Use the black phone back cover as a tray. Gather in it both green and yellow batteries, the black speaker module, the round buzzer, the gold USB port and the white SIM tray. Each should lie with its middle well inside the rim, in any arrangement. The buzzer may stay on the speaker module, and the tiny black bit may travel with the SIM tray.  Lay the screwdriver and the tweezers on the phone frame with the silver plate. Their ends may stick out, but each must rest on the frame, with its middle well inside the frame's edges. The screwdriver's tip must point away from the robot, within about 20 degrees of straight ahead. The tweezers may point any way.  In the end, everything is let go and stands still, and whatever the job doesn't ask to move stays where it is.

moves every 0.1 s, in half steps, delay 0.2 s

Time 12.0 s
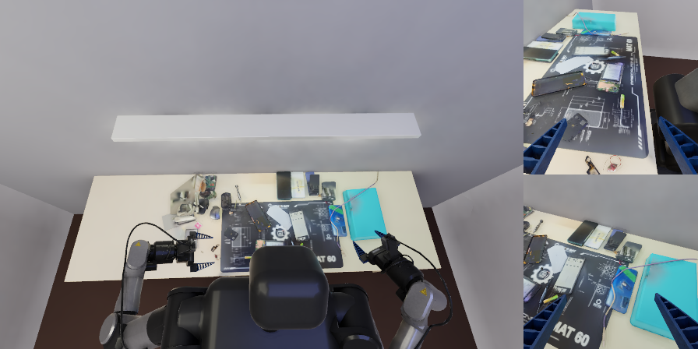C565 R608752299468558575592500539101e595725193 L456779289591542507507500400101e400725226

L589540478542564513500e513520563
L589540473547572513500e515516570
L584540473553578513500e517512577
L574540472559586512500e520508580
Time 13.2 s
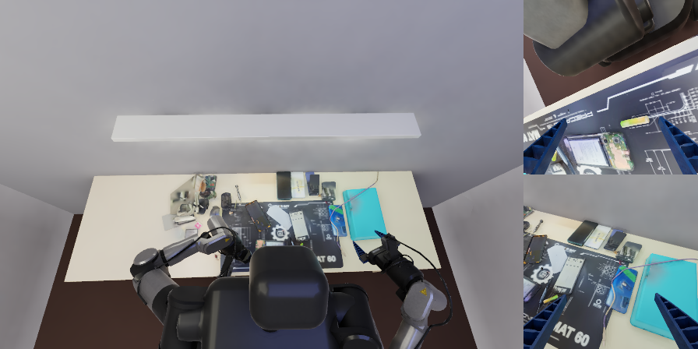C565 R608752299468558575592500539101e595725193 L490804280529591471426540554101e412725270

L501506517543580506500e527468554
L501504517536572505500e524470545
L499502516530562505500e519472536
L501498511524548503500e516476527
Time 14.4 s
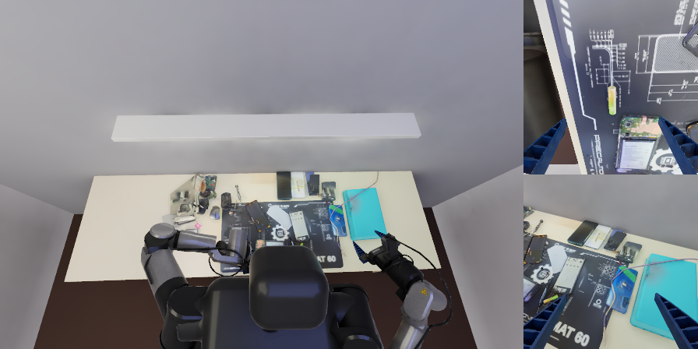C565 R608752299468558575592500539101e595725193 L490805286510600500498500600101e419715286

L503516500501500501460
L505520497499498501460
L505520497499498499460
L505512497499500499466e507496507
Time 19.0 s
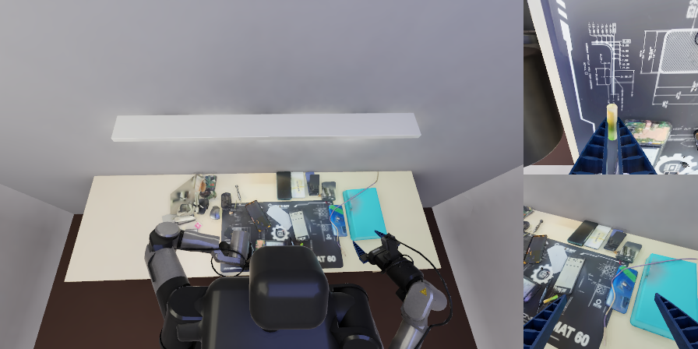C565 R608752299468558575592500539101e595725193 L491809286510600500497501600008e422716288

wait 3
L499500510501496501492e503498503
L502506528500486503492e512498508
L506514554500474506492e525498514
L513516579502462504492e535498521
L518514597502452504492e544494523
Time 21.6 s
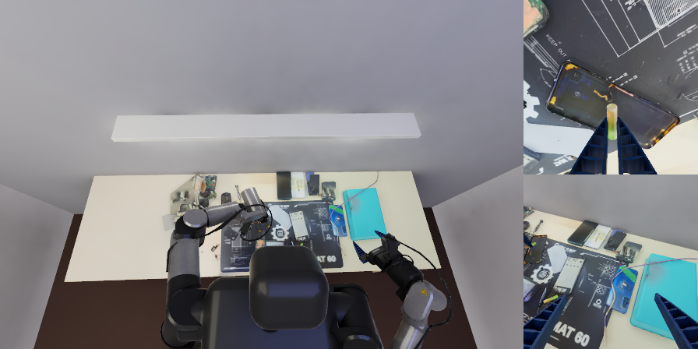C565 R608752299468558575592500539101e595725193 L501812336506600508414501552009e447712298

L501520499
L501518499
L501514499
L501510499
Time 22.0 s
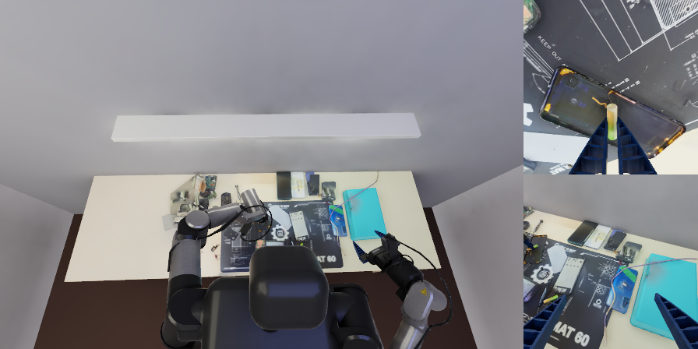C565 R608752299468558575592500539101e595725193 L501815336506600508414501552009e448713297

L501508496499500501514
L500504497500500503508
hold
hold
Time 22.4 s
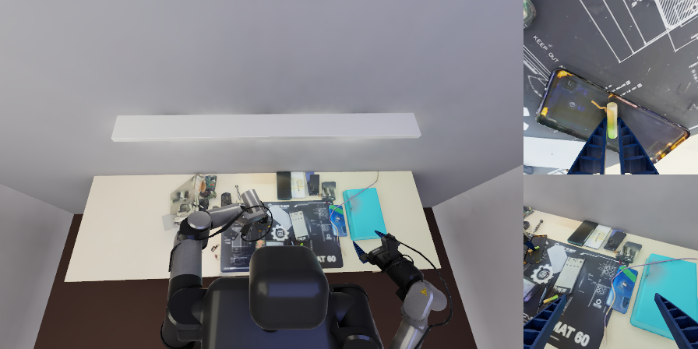C565 R608752299468558575592500539101e595725193 L501816336505600508414500551018e449714297

hold
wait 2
L500488500
L500478500
L497472503501500499513
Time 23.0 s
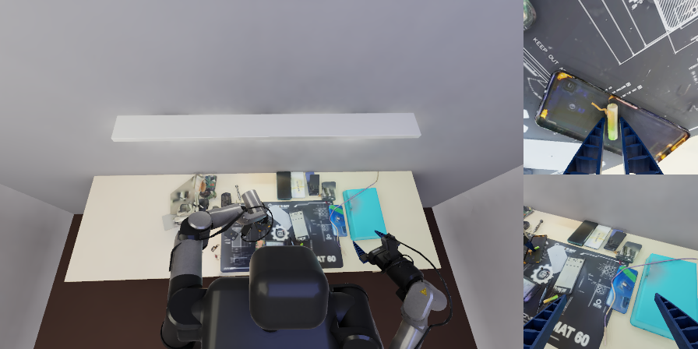C565 R608752299468558575592500539101e595725193 L501815335504600508414500552016e449713297

L500470503500500497513
L499468504500500500507
L499476504
L500490503
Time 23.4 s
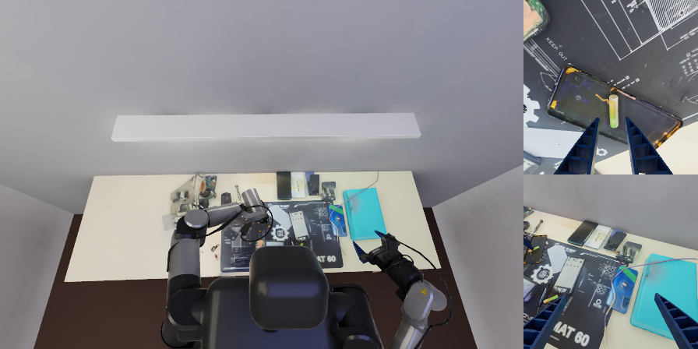C565 R608752299468558575592500539101e595725193 L501810336505600508415500552029e447711298

hold
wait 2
L489500501e489500498
L463506499503502500500e466498496
L427514494506506503500e439496491
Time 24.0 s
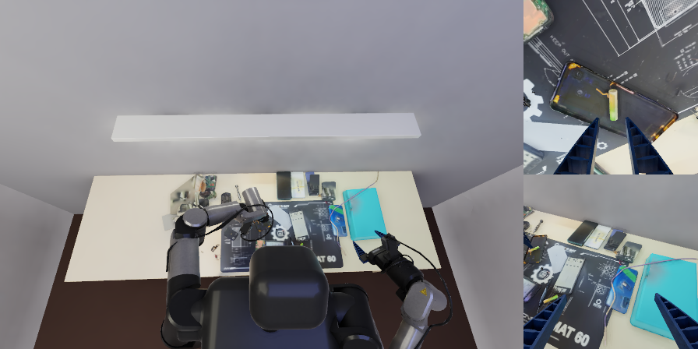C565 R608752299468558575592500539101e595725193 L500808336505600508415500552029e444710298

L396522482506510505500e416494483
L378524463503512505500e399490471
L368524441502514504500e387482461
L368518419500514503500e385474448
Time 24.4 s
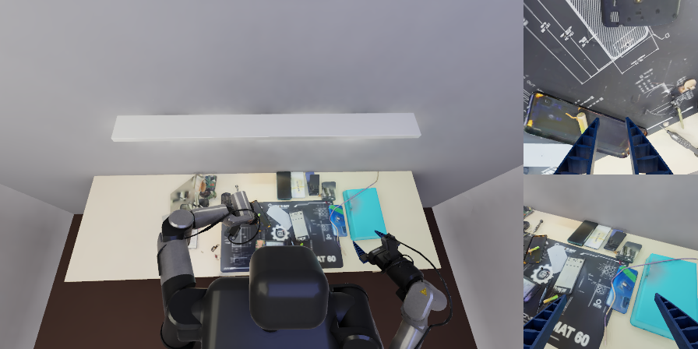C565 R608752299468558575592500539101e595725193 L482811333503599512419496558029e429708294

L374510398496514502500e391468439
L390502386493514499500e400462435
L412494386493512499500e416460435
L436488394494508497500e435462441
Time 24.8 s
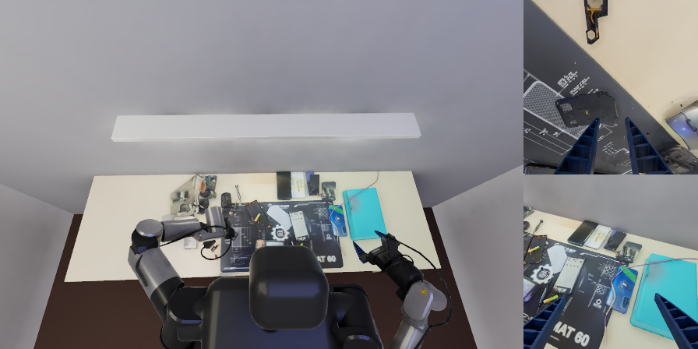C565 R608752299468558575592500539101e595725193 L457813314504599511425496566029e408702284

L457488416494504495500e454468453
L476492446494502497500e473480470
L487496478e489494488
L498500496
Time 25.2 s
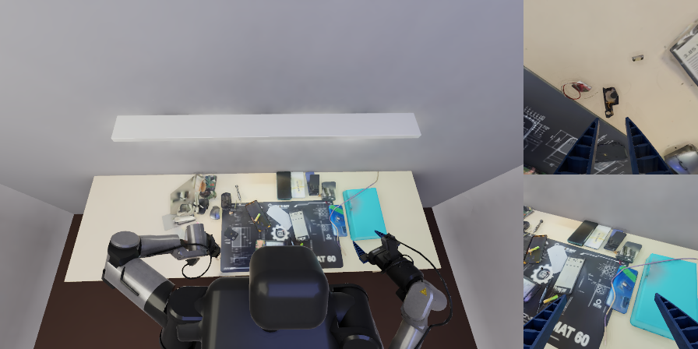C565 R608752299468558575592500539101e595725193 L447811297506600506428500569029e397696275

hold
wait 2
L500506500
L499512501500498500500
L500514503
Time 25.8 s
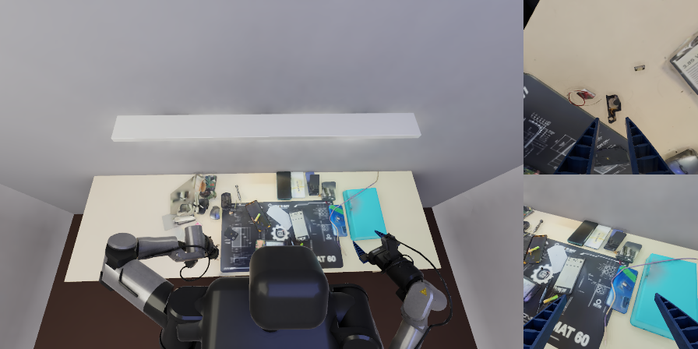C565 R608752299468558575592500539101e595725193 L446811297506600506428500569029e397696274

L501510501
L501508501501498499500
L501510501
L501510501
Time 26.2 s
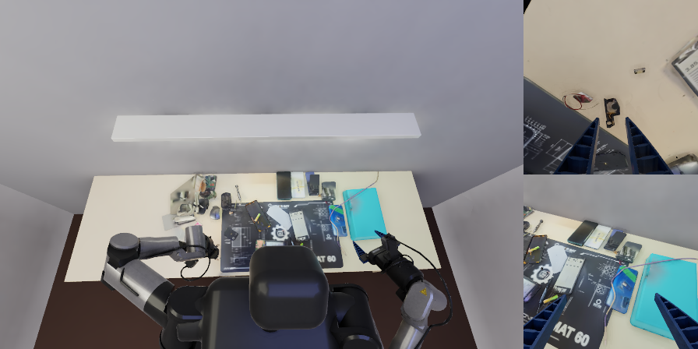C565 R608752299468558575592500539101e595725193 L446814297506600507427500568029e397697274

L503510503500498500500
L501508501
L503506500
L500508500
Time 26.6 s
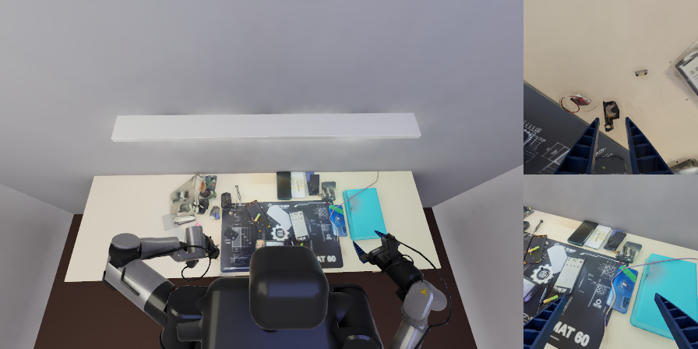C565 R608752299468558575592500539101e595725193 L446815298506600507426500567029e398699274

L500508500
L501508499
L503508500
L501508499
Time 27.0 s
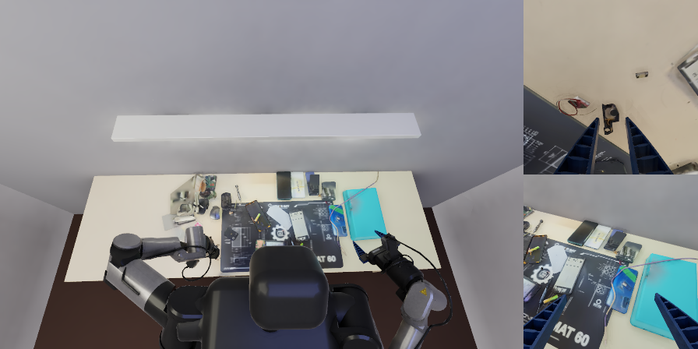C565 R608752299468558575592500539101e595725193 L446816298506600507426500567029e398700274

L501508499
L501506499
L501506499
L500506497
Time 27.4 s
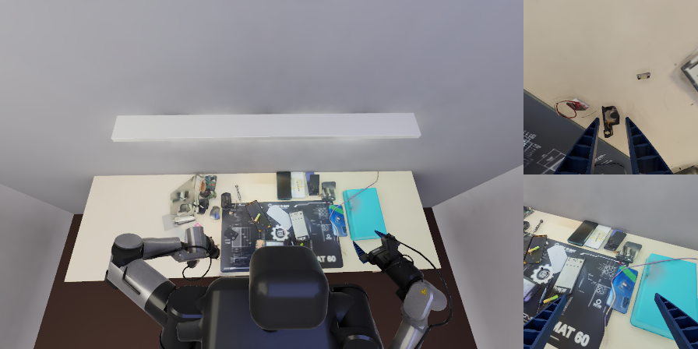C565 R608752299468558575592500539101e595725193 L447818298506600507426500567029e399701274

L500508497
L500506497
L501502499
L500500500
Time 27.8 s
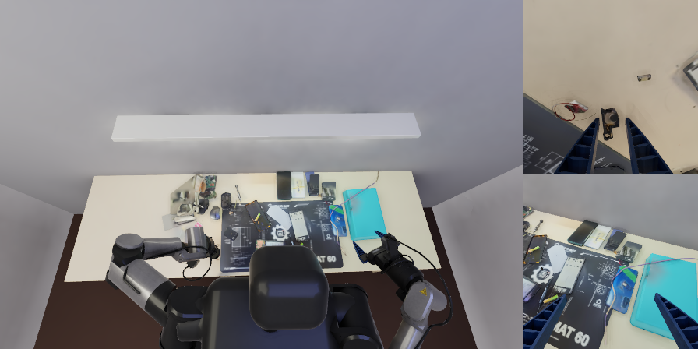C565 R608752299468558575592500539101e595725193 L446818298506600507426500567029e399701274

L500500500
hold
hold
hold
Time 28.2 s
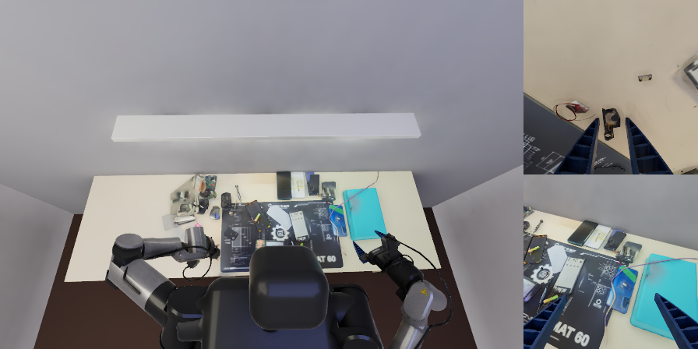C565 R608752299468558575592500539101e595725193 L447818298506600507426500567029e399701274

L499500501500500500481
L499500501500500500481
L499500499500500500490
L499500499500500500493
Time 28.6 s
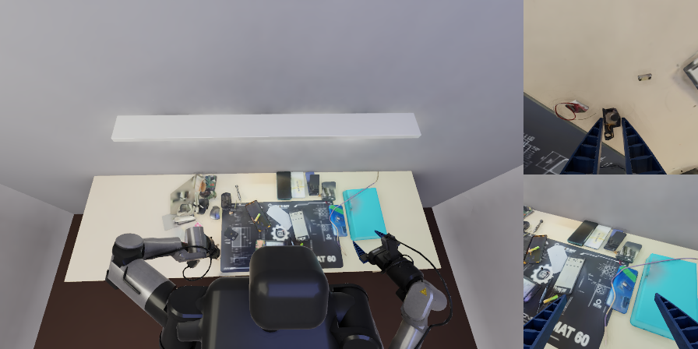C565 R608752299468558575592500539101e595725193 L447818298506600507426500567018e399701274

L500500500500500500493
L501500499500500500493
L501492499
L500484500
L499476501
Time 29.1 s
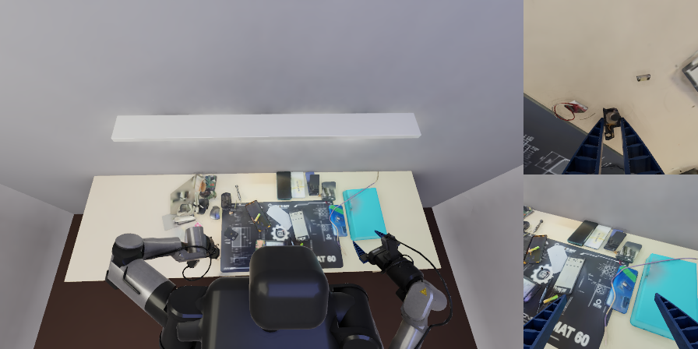C565 R608752299468558575592500539101e595725193 L447818298506600507426500568018e398700274

L500472503
L502470504
L502472504
L500484503
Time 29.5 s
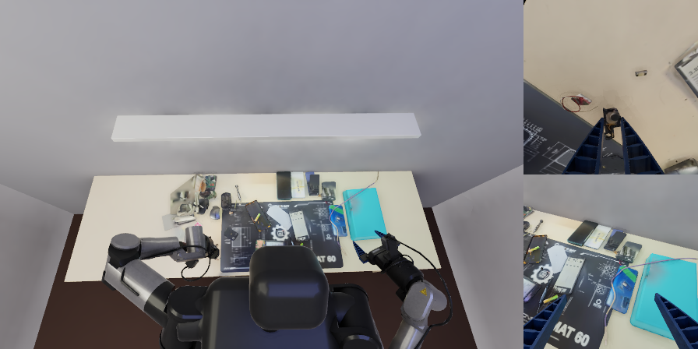C565 R608752299468558575592500539101e595725193 L446812297506600507426500567018e397697274

L500496503
hold
hold
L509498511500498500490
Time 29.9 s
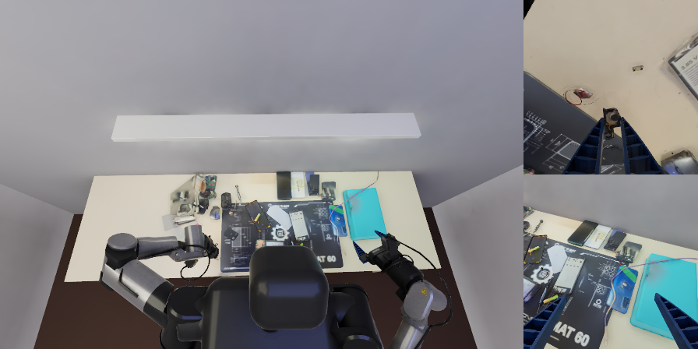C565 R608752299468558575592500539101e595725193 L446811298506600507426500567018e397696274

L518498519500494500490
L524498524
L522500523500496500490
L521500524500494500490
L524500524501494499490
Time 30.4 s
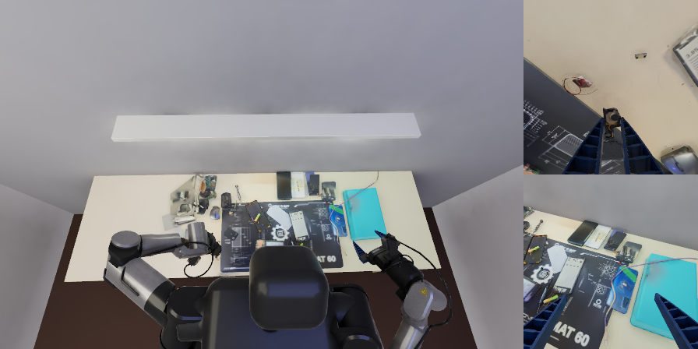C565 R608752299468558575592500539101e595725193 L450811301506600507424500565018e399697276

L521500522
L520500520500496500490
L520498523500494500490
L524498524500494500490
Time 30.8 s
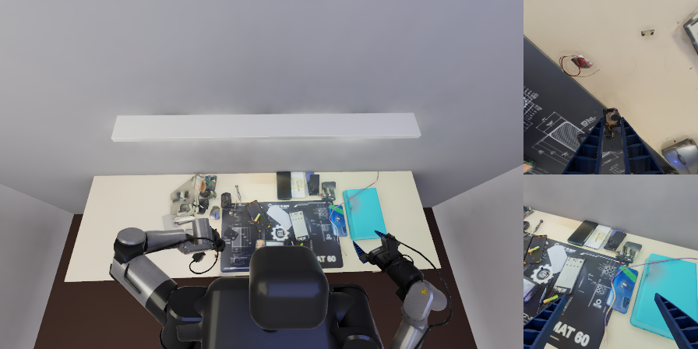C565 R608752299468558575592500539101e595725193 L454811306506600507421500561018e403699280

L522500523
L522498523501496499490
L522498523503494500490
L520500520
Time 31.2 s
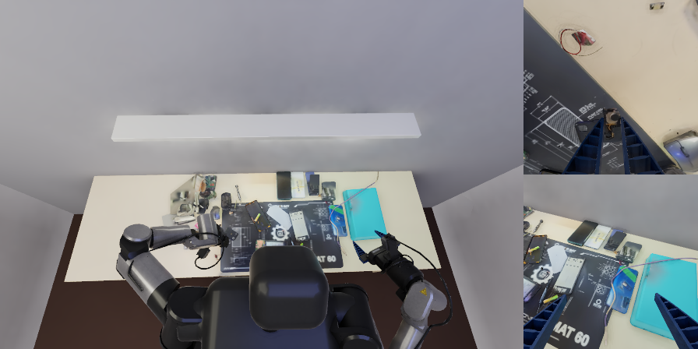C565 R608752299468558575592500539101e595725193 L457811310506600507419500559018e406701283

L521500522500496500490
L521498522500494500490
L524498524500494500490
L522500523
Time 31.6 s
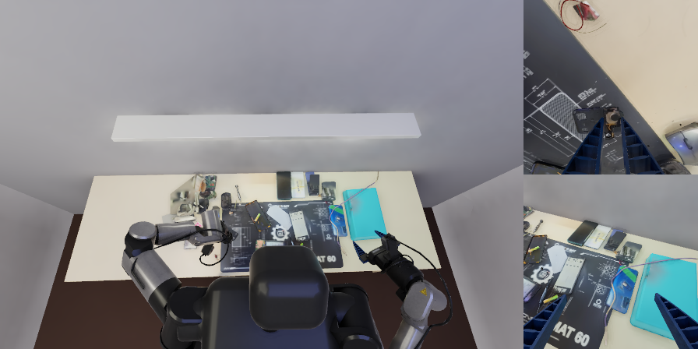C565 R608752299468558575592500539101e595725193 L461811314505600508417500556018e409702285

L522498523500496500490
L522498523501494499490
L520498520
L521500519500496500490
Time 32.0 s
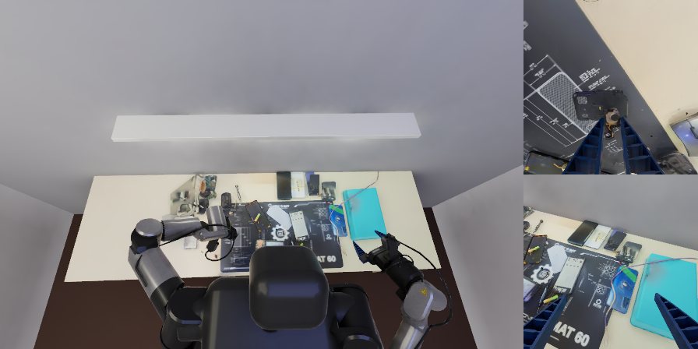C565 R608752299468558575592500539101e595725193 L466811319505600508415500552018e414704288

L522500520500494500490
L525498523500494500490
L522498523500494500490
L524498524
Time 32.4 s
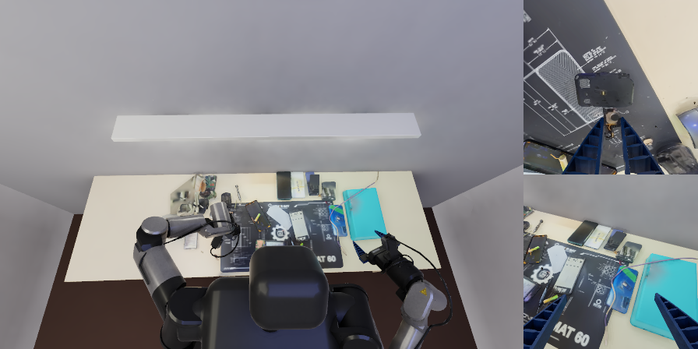C565 R608752299468558575592500539101e595725193 L469811322504600508413500549018e417705290

L522500523500494500490
L521498519
L521498519500496500490
L521500522500494500490
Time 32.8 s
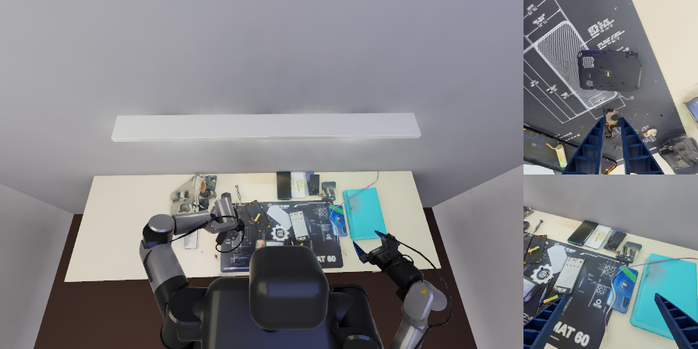C565 R608752299468558575592500539101e595725193 L473811327504600508411500546018e422706293

L524498521
L524498521501494499490
L522498523501494499490
L521500522500494500490
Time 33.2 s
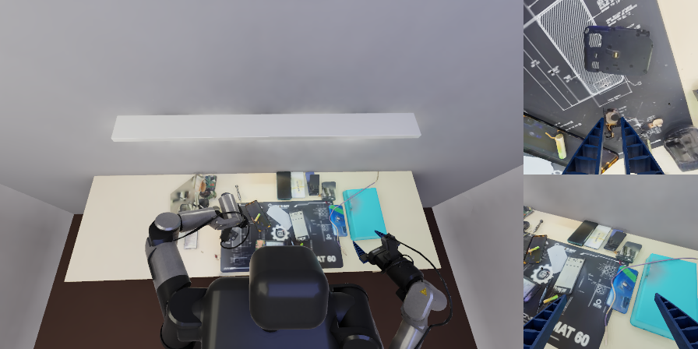C565 R608752299468558575592500539101e595725193 L477811331504600509409500542018e427707294

L521498519
L522498517499496499490
L522498520499494499490
L522498523
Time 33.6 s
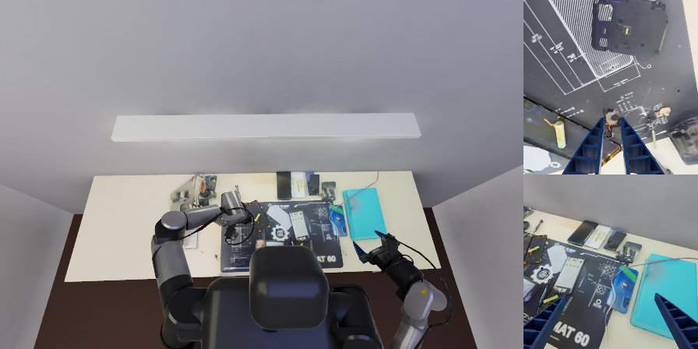C565 R608752299468558575592500539101e595725193 L481811335504600508408500539018e431708296

L524500521500496500490
L524500521500494500490
L524498521501494499490
L521498519
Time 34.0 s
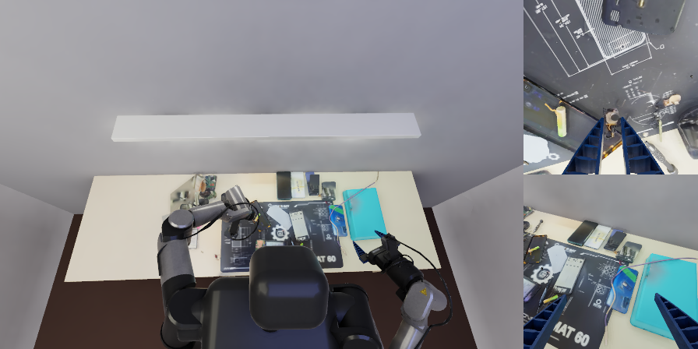C565 R608752299468558575592500539101e595725193 L485811339503600508407500536018e437709297

L519500517500496500490
L522500520500494500490
L524500521500494500490
L524502521500494500490
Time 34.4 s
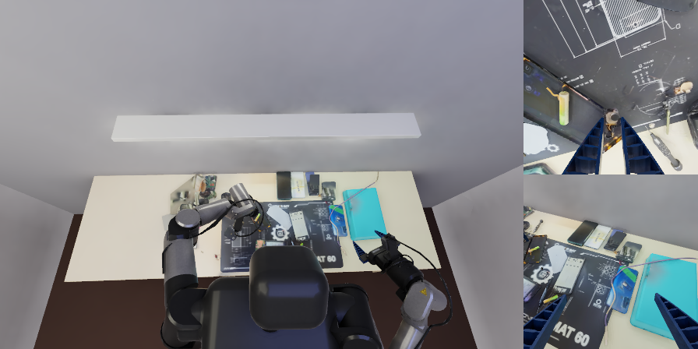C565 R608752299468558575592500539101e595725193 L488812343503600509405500532018e443710298

L525502520
L524502519500494500490
L519502517499494499490
L513512509
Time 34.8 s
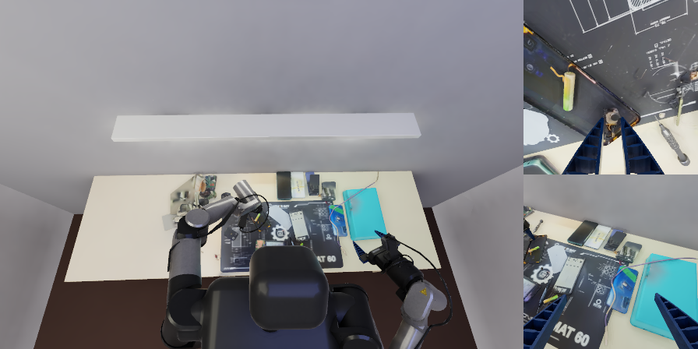C565 R608752299468558575592500539101e595725193 L493812348502600509404499529018e450712298

L506520503
L504520496
L503514497
L503510497
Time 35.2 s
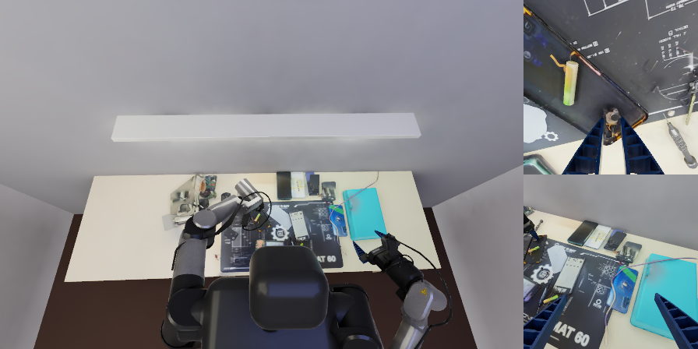C565 R608752299468558575592500539101e595725193 L494815349503600509404500528018e455713297

L503506497500500500514
L503504497500500500507
hold
hold
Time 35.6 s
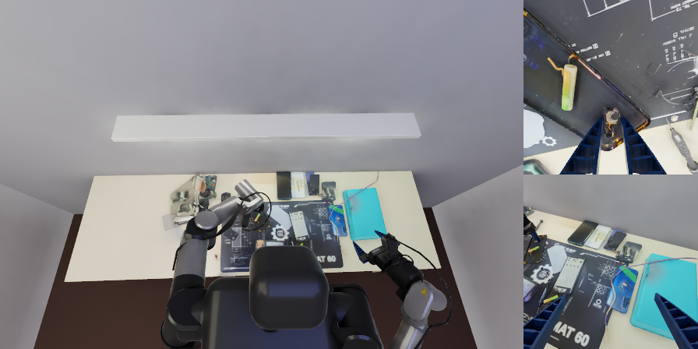C565 R608752299468558575592500539101e595725193 L494816349503600509404500527026e456714297

hold
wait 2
L500488500
L500476500
L499468504
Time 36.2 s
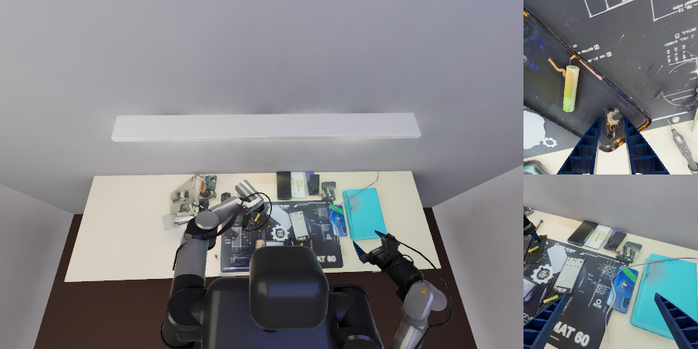C565 R608752299468558575592500539101e595725193 L495816348503600508404500527024e455714297

L499478504
L499478504501500499491
L499472501500500500491
L499466504500500500495
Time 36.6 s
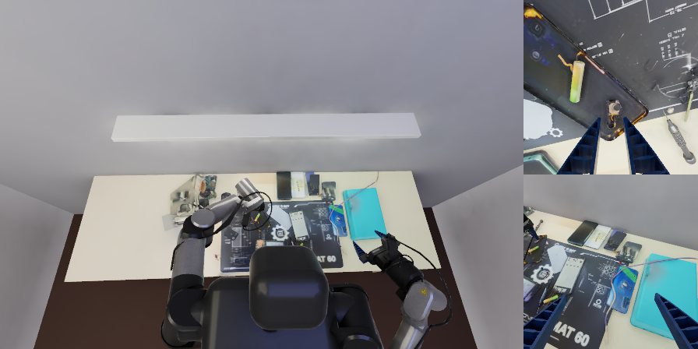C565 R608752299468558575592500539101e595725193 L494811348503600509404500528018e452711299

L502470504
L500484503
L500494500
hold
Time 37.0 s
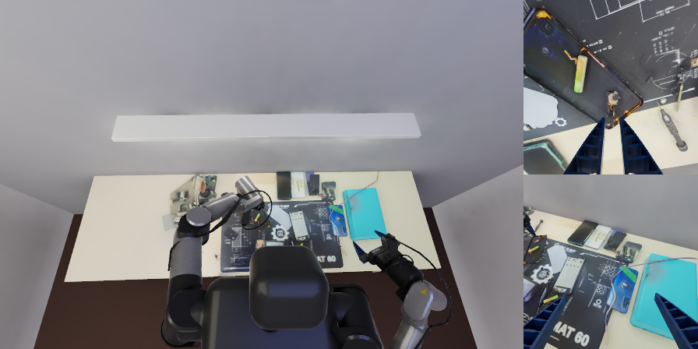C565 R608752299468558575592500539101e595725193 L494807349503600509404500528016e450709299

hold
hold
hold
hold
hold
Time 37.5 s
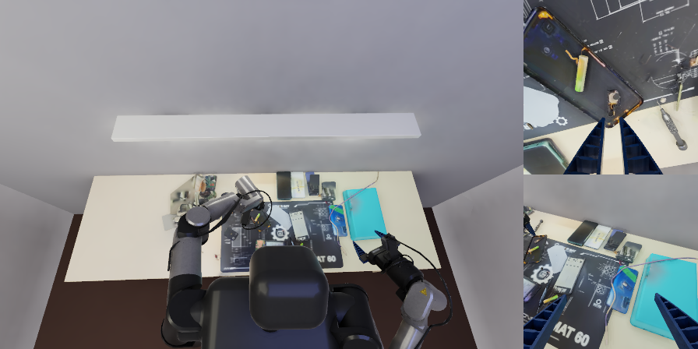C565 R608752299468558575592500539101e595725193 L494806348503600509404500528016e449708299

hold
L497500500e497500500
L489502498501494501500e490500499
L476506494501488501500e480502498
L461512489499486501500e469504496
L448516486499480501500e460504494
L439518481500474503500e451504491
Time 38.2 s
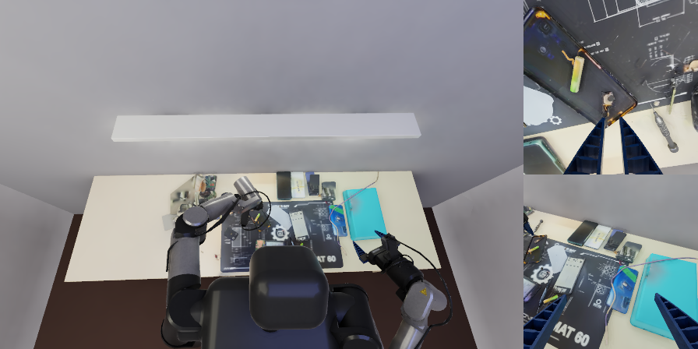C565 R608752299468558575592500539101e595725193 L489807347502600509402500518016e444709299

L432520474500472503500e443504486
L427520467501470501500e438504482
L423520460501468501500e431502478
L420518452499466501500e432500474
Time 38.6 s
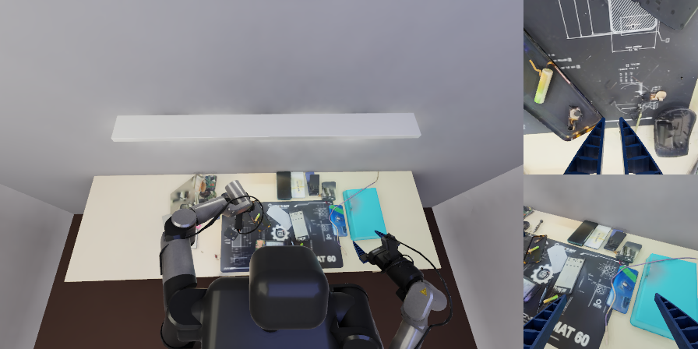C565 R608752299468558575592500539101e595725193 L477810343499599510400499498016e435709296

L418516445499464501500e430496470
L417514439501462501500e429494466
L421512432500462500500e430490461
L424508426500462500500e434488460
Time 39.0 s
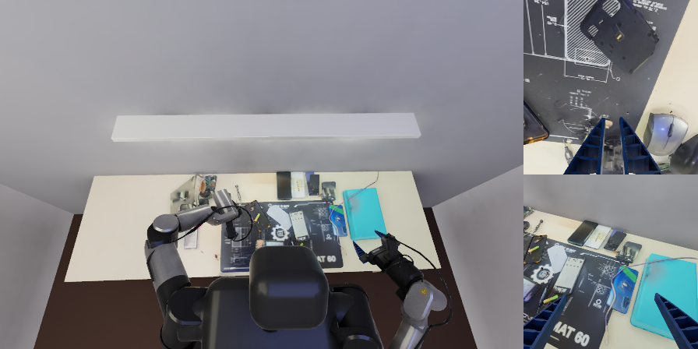C565 R608752299468558575592500539101e595725193 L458813331495599510406499466016e419708290

L429504423500462500500e437484457
L435500420499464499500e442482456
L442496421499466499500e447480455
L448494424499468499500e452480457
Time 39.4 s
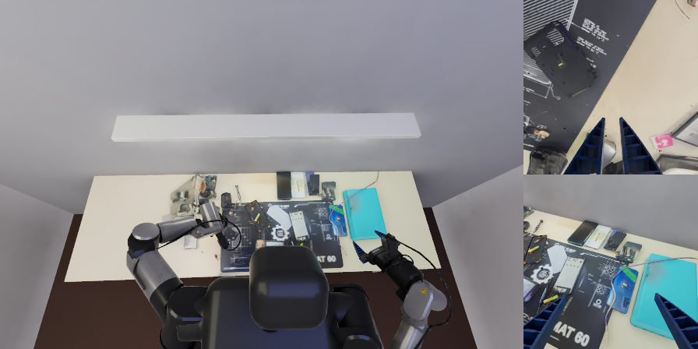C565 R608752299468558575592500539101e595725193 L446813318494599509418500443016e407705282

L456492426499470499500e458480460
L464490430499472499500e464480462
L471490436499474499500e471480466
L476490446499478499500e477482471
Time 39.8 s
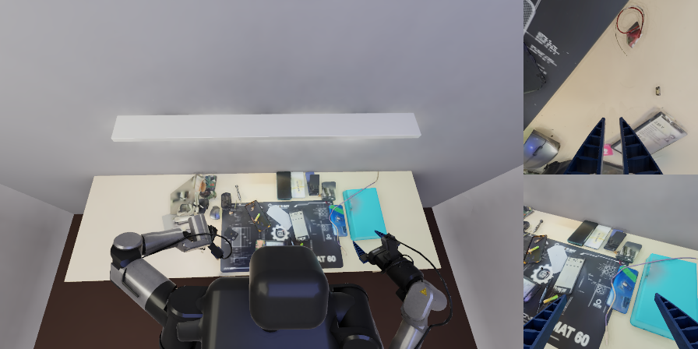C565 R608752299468558575592500539101e595725193 L436810304493600507434500425016e398700274

L482492454500484500500e482484475
L487494467500488500500e486490482
L493496478499494499500e492494490
L497500492e498498496
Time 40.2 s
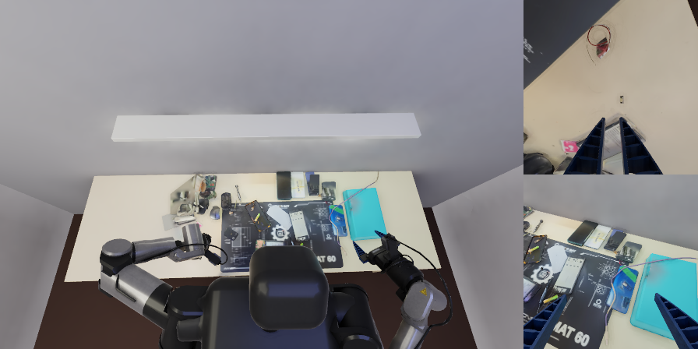C565 R608752299468558575592500539101e595725193 L432808294493600506445501417016e394697269

hold
hold
hold
hold
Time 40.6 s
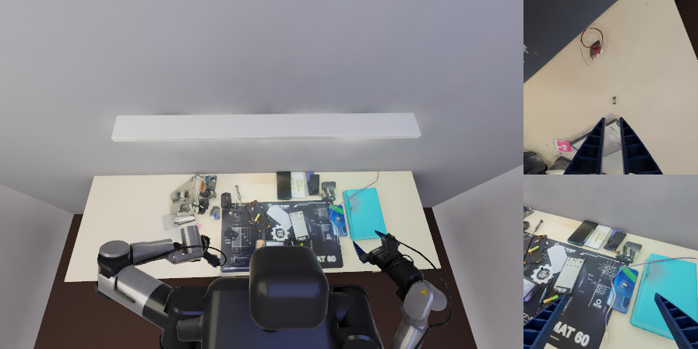C565 R608752299468558575592500539101e595725193 L432808294493600505445501416016e394697268

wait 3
L500508500
L501516499
L500518497499498501500
L500514497
L500512500
L501512499
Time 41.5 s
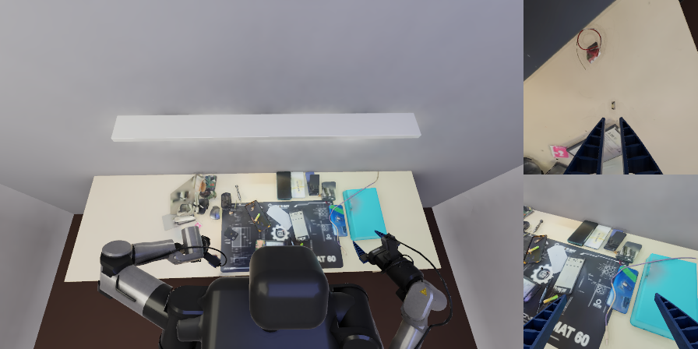C565 R608752299468558575592500539101e595725193 L432811294492600505446500416016e394698269

L501512499
L500510497
L501510499500498500500
L501510499
